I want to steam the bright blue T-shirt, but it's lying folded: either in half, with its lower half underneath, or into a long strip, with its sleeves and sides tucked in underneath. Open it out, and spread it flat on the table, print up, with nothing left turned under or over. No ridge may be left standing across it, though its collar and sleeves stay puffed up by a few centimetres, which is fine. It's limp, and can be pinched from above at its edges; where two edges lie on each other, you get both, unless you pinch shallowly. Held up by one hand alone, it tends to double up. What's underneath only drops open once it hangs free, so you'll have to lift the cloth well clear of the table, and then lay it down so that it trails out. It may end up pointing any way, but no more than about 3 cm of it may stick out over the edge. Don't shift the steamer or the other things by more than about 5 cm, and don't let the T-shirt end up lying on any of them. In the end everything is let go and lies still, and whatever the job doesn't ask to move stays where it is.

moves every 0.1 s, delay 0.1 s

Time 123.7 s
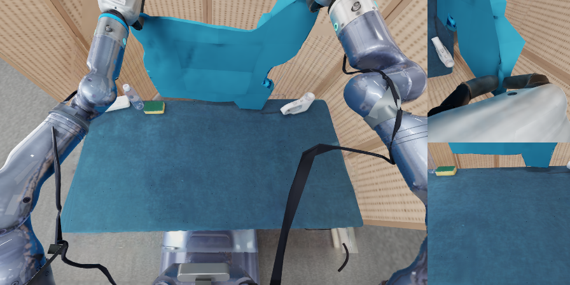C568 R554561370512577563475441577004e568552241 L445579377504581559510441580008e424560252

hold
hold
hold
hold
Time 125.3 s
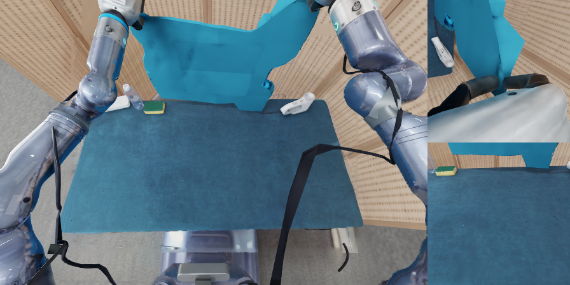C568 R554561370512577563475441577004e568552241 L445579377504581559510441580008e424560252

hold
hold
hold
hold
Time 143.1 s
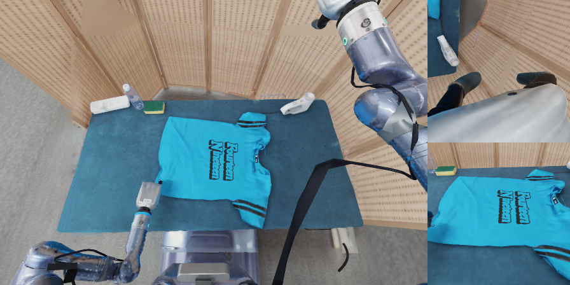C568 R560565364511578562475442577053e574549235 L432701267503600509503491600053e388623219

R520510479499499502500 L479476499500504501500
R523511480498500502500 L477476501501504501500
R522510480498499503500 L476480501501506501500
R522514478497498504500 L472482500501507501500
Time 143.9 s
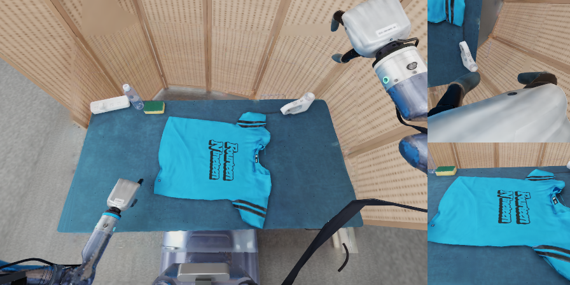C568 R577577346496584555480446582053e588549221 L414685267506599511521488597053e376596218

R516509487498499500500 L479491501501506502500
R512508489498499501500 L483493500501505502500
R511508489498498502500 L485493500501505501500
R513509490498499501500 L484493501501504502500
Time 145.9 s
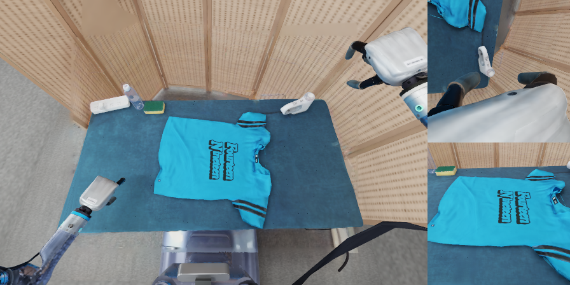C568 R588585336488587548481450585053e591548216 L399679268505599514535485592053e375582216

hold
hold
hold
hold
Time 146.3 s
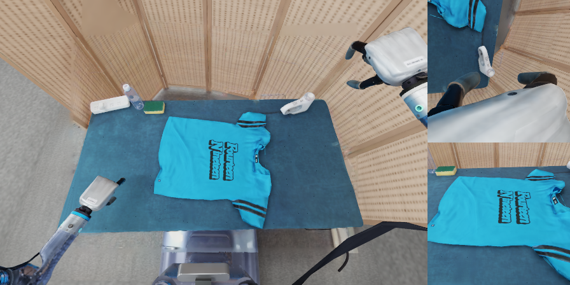C568 R588585336488587548481450585053e591548215 L399679268505599514535485592053e375582216

hold
hold
hold
hold
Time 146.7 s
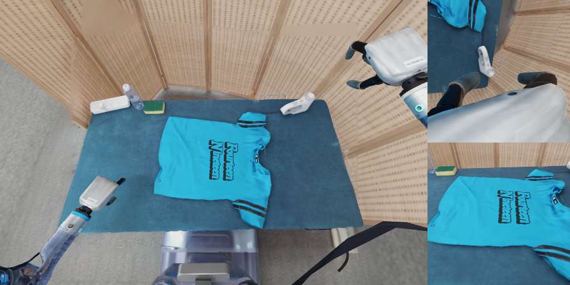C568 R588585336488587548481450585053e591548215 L399679268505599514535485592054e375582216

done
